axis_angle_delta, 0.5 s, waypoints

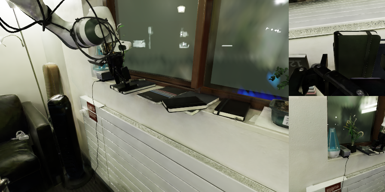R 659 89 35, 24 -4 -97, 17 99 0, 88. Camera 189 -489 250, 69 64 -34, 68 -74 -2

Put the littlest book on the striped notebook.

position: 1.0 -0.1 -0.4; rotation: -0.26 -0.97 0.00 1.2
